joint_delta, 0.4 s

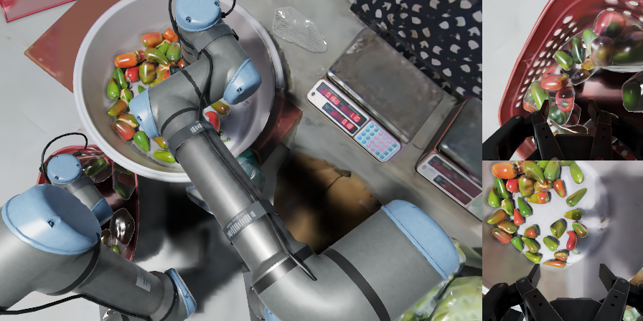R joints -66 -104 -90 -76 90 19, 584 -84 470, -1 0 -100, 8 -100 0, 88. L joints -61 -121 -136 -11 110 5, 378 368 159, -15 31 -94, 38 -86 -34, 63. Camera 240 -53 1290, 16 -12 -98, -16 -98 9

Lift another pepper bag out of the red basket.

R500500500500500500499 L514462499545499515499
